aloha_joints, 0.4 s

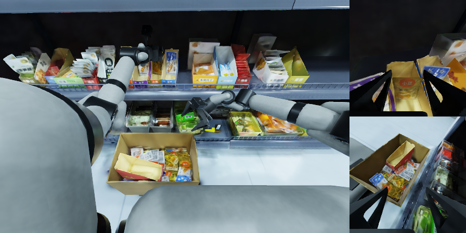R joints -43 38 -55 -86 15 -19 -68, 463 8 -54, -28 75 -60, 85 48 20, 83. L joints -44 13 -9 -68 28 29 -13, 798 162 124, 90 -34 -27, -34 -94 5, 69. Torso joints 193. Base. Camera 66 62 391, 70 1 -72, 1 -100 -1
[-0.760, 0.225, -0.152, -1.178, 0.494, 0.498, -0.234, 0.77, -0.756, 0.670, -0.962, -1.508, 0.262, -0.328, -1.179, 0.93, 0.193, 0.000, 0.000, 0.000]

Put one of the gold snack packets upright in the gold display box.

[-0.760, 0.225, -0.152, -1.178, 0.494, 0.498, -0.233, 0.68, -0.756, 0.670, -0.962, -1.508, 0.262, -0.328, -1.179, 0.93, 0.193, 0.000, 0.000, 0.000]
